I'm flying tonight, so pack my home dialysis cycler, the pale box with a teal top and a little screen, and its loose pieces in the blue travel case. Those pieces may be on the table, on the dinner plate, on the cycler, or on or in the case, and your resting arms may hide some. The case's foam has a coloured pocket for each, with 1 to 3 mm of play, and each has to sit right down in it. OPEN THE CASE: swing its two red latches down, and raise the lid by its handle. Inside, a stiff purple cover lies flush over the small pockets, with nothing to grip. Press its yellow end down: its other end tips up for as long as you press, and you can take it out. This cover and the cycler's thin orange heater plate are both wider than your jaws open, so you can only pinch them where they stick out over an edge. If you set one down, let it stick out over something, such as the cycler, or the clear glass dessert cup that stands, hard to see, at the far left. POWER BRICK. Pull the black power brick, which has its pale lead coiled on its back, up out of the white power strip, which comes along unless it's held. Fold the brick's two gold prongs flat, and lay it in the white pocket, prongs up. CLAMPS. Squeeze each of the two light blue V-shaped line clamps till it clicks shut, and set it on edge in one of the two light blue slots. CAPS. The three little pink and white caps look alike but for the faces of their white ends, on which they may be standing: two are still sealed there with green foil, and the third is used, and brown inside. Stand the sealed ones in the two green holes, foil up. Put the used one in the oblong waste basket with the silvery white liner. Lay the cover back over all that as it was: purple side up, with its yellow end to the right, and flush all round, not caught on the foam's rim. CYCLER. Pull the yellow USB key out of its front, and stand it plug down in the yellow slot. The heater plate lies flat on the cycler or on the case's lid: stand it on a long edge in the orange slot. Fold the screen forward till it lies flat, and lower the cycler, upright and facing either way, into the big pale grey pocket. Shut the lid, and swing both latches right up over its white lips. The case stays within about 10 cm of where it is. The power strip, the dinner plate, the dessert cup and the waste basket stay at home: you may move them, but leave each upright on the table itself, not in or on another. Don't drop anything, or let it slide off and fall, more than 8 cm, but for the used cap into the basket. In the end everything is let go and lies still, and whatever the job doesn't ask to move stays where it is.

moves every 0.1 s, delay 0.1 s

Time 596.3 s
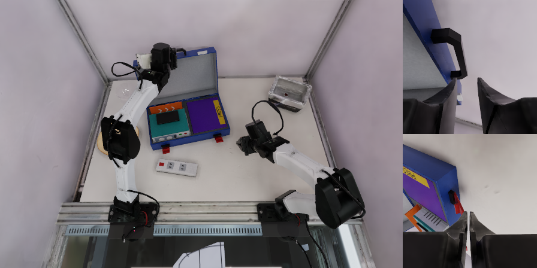C560 R536721367489581557518558420000 L466662450490531594501405532024

L486511497495489499500
L488505498498492500500
L490500500501494501500
L491497501502494501500
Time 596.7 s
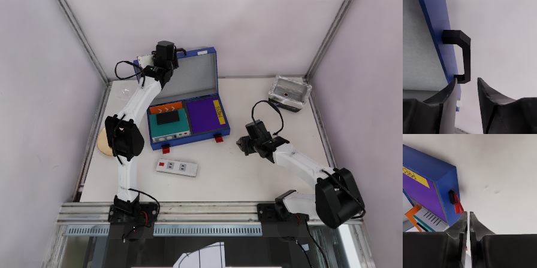C560 R536721367489581557518558420000 L465665450485538591495407538024

L493496501502495501500
L495497501502497501500
L498497500
L500498500
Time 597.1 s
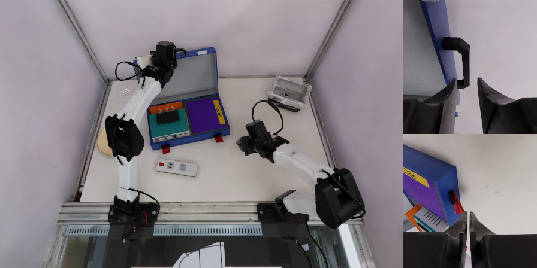C560 R536721367489581557518558420000 L463665450480537591494407537024

L500498500
L501498500
hold
hold
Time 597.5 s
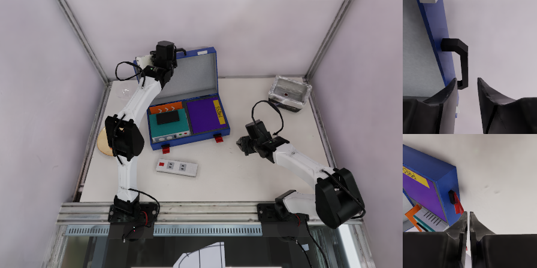C560 R536721367489581557518558420000 L462664450479536591494407536024

hold
L501498499
L501497499
L501497499
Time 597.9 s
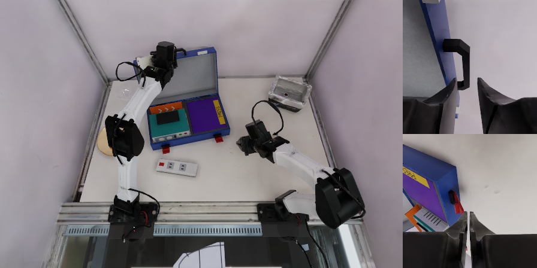C560 R536721367489581557518558420000 L463665450479536591494407536024

L498498504500500500506
L495500509500500500506
L495503510
L499506510
L499513510
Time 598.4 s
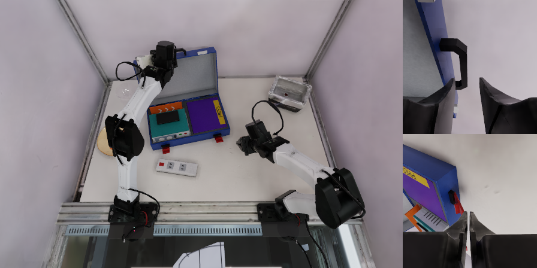C560 R536721367489581557518558420000 L463664451480536591494407535030

L499517510
L498517509
L498518508
L498517507
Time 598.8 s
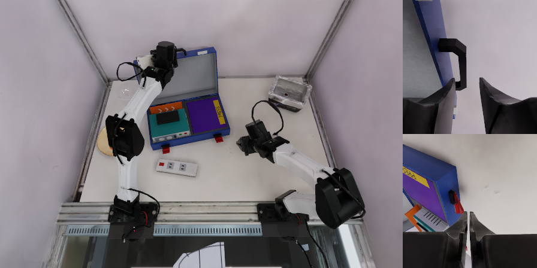C560 R536721367489581557518558420000 L463665451480534592493406534030

L498515506
L497516509
L496517511497501501500
L496516513
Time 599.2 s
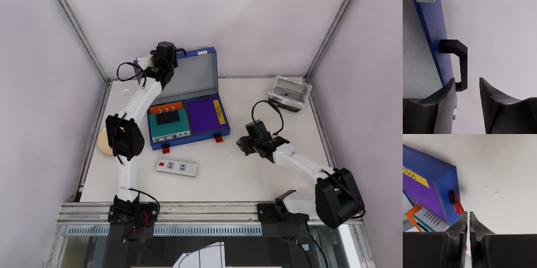C560 R536721367489581557518558420000 L463665452480535592493406534030

L497512514
L499505514
L499503513
L498502513
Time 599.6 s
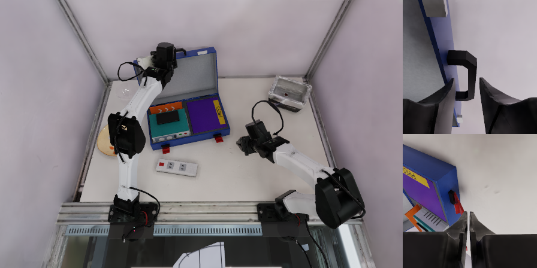C560 R536721367489581557518558420000 L462669455480535591493407535030

L497500512
L496500510
L496502509
L496504508497501501500
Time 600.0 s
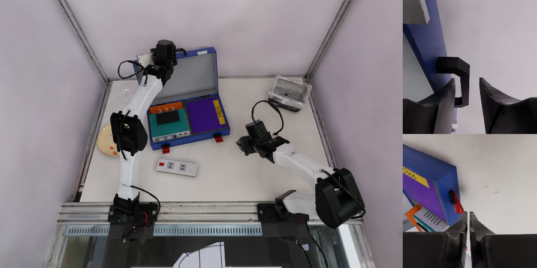C560 R536721367489581557518558420000 L461668459480534592493406533030

L497505508497501501500
L497506505497501501500
L498506503497501501500
L499506501497501501500
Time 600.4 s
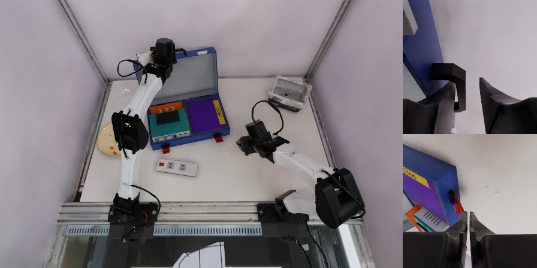C560 R536721367489581557518558420000 L461668460480534592493406533030

L499505501
L498504502
L498504501
L498504501
L499504501
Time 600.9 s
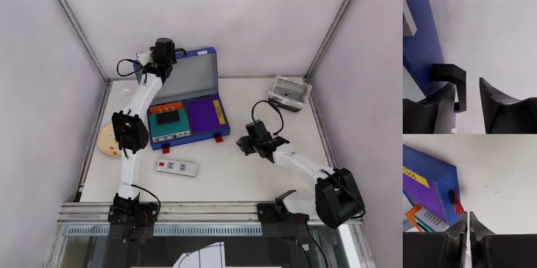C560 R536721367489581557518558420000 L461668461481535592494406534030

L500503501
hold
hold
hold
